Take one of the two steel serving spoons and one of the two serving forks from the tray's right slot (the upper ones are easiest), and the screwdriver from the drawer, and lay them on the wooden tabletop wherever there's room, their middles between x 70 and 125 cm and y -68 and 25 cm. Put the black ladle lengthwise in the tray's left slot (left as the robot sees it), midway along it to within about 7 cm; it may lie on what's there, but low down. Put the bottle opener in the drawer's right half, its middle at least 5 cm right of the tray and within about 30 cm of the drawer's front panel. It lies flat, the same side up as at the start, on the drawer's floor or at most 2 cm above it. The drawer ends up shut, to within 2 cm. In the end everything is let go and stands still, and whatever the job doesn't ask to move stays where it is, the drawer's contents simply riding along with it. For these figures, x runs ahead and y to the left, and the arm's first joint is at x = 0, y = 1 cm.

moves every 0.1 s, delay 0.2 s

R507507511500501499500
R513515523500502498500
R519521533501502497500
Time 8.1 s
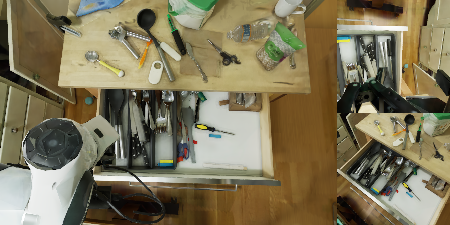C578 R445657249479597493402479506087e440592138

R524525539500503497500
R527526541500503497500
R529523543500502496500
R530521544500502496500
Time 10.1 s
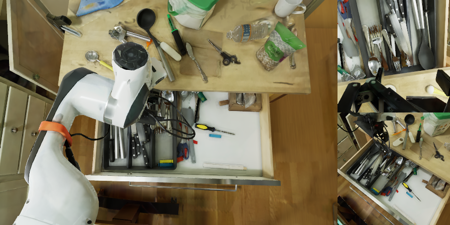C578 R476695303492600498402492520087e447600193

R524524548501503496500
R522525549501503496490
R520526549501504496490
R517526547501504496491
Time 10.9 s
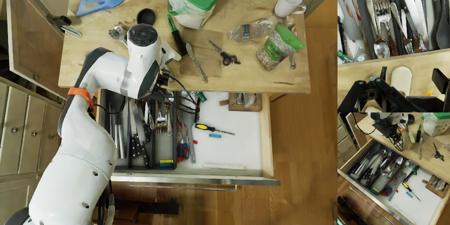C578 R484709322497600499403497523077e450615211

R507509525501502498495
R506508521
R506506518
R505505517
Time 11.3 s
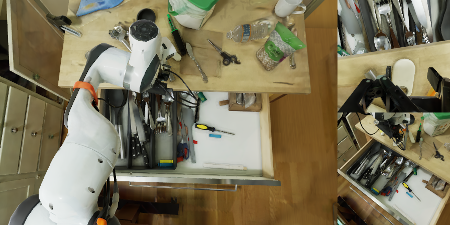C578 R485713328499600499403499524064e451620216

R505504516
R505504515
R505504514500503499500
R504502511
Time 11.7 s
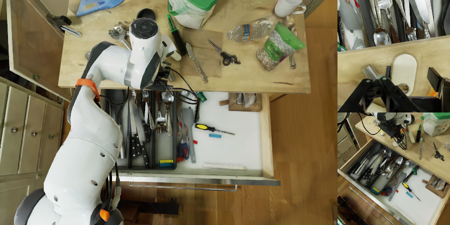C578 R485715330499600500403499523064e451623218

R504500508
R504498506
R503497505
R503497504
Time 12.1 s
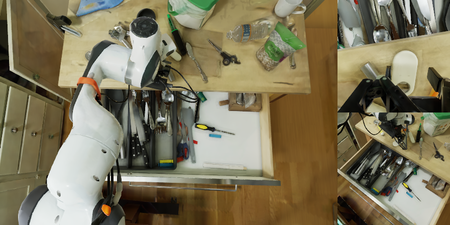C578 R485717332500600500403500525064e451625220

R503497504
R503498502
R503499501
hold
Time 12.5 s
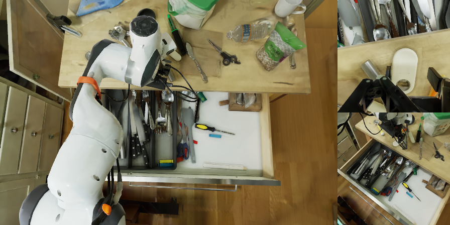C578 R486716333500600501403500526064e452625220

hold
hold
hold
hold
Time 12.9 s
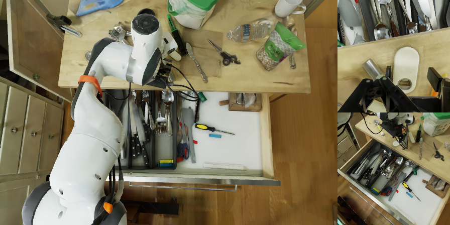C578 R486716333500600500403500526064e452626221

hold
R499502500
R499505500
R500508501500499500500
R500510502
R500511503
R500511504
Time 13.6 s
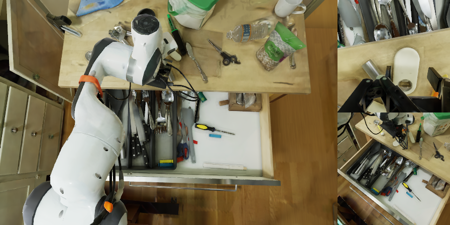C578 R486717333500600499403500526064e452627221

R500511505
R500511506
R501510507502498500500
R501510508502498500500
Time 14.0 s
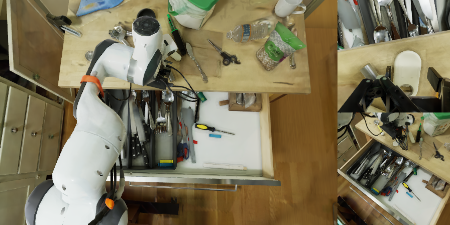C578 R486720333500600497403500526064e452629222

R501511508503498500500
R501511508503498500500
R501511507503498500500
R501511507503498500500
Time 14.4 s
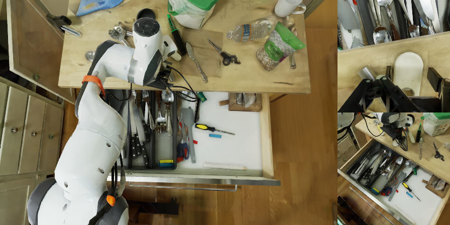C578 R486723333500600497403501526064e452630223

R501510507503498500500
R500510507504498500500
R500500500500500500500
R500500500
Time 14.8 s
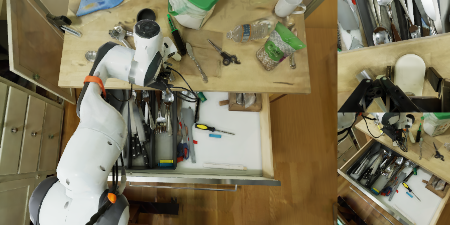C578 R486725333500600497403501526064e452631223

hold
hold
hold
hold
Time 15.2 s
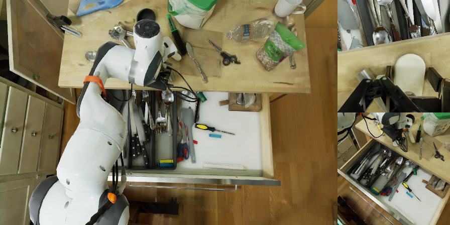C578 R486725333500600496403501526064e452631223

R500500500500500500460
R500500500500500500460
R500501500500500500460
R500503499500500500460
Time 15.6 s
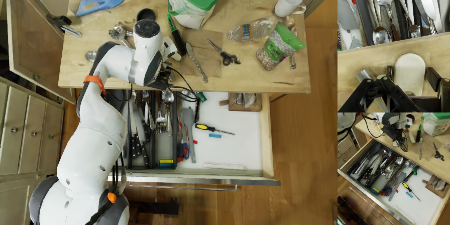C578 R486725333500600497403501526053e452631223

R500503498500500500460
R500503498500500500460
R500503499500500500460
R500503499
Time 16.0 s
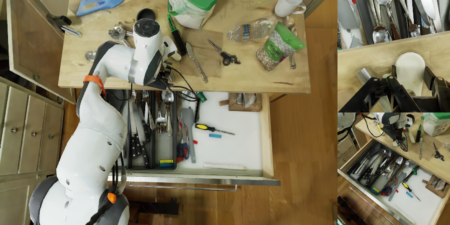C578 R486724333500600497403501526049e452631223

R500503499
R500503499
R500503499
R499494497
R497485495
R499469492
R501454489
R510454477500507500490
R518460467500514500490
R517472465500514500490
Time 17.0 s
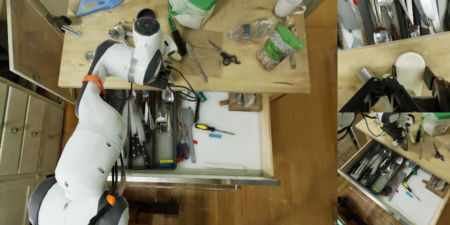C578 R487719332500600497404501527049e452628222

R518483460500515501490
R518490458501516501490
R518492459502516501490
R519496459503517501490
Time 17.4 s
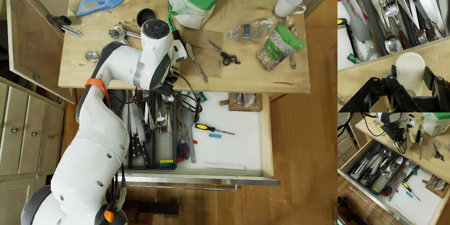C578 R495715323500600494409503542049e453622217

R519498459503517501490
R517500461504517502490
R517504463504516502490
R517507464504516502490
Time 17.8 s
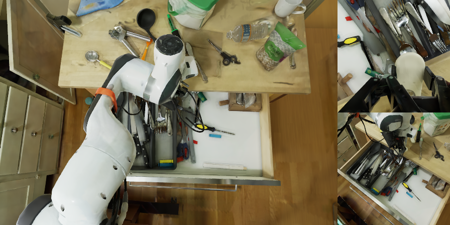C578 R504718311500600493418504557049e455617212

R518509465504516501490
R519511466505516501490
R519512468505515501490
R518512468505515501490
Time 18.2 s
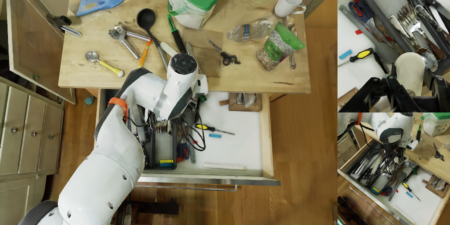C578 R514725300500600493429505570049e456614209

R519512469505515501490
R519512469505516501490
R519512470505516501490
R520512470505516501490
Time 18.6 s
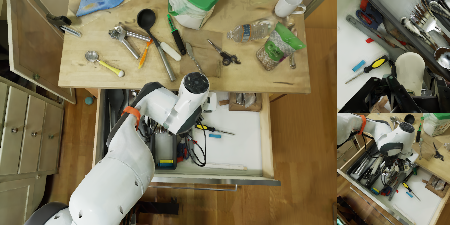C578 R521732291499600494439504579049e459614208

R520513471504515501490
R521513472504515500490
R523515473504515500490
R524517474504516500490
